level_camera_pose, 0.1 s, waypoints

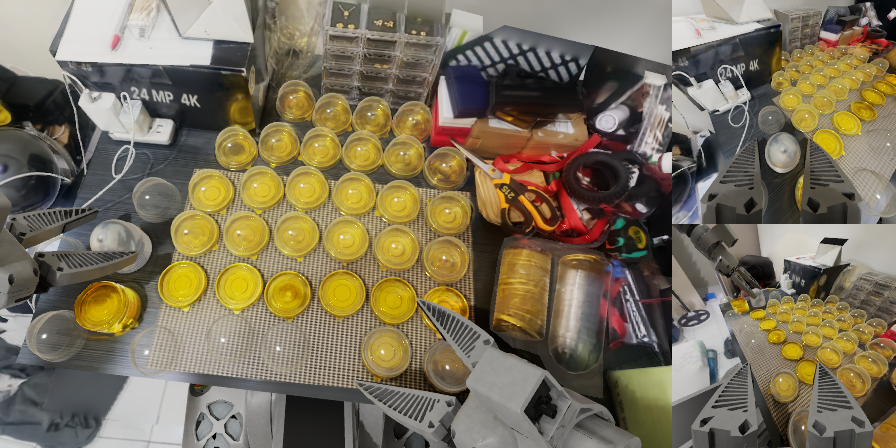R 80 515 56, -57 67 47, 64 0 77, 109. L -303 550 205, 43 77 48, 74 0 -67, 82. Camera 611, 2 93 38, 100 -2 0
R520629264443567547564500577109 L424637301543577548574500433082

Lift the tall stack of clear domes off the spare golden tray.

R520629264443567547564501577110 L424642301542576549575501434084
